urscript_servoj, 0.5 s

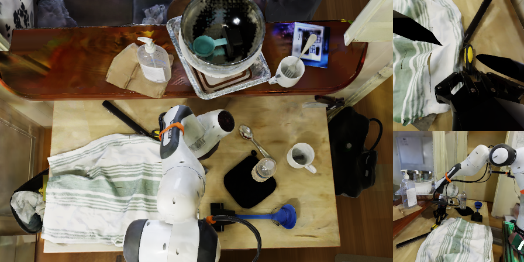R joints 8 31 -8 -111 49 130 54, 601 106 22, -1 53 -85, 100 0 -2, 26. Camera 283 -32 1445, 24 4 -97, 14 -99 0
servoj([0.1338, 0.5441, -0.1337, -1.9440, 0.8543, 2.2764, 0.9473])
rq_move(179)

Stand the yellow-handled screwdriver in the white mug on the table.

servoj([0.1444, 0.5508, -0.1363, -1.9400, 0.8493, 2.3010, 0.9510])
rq_move(255)
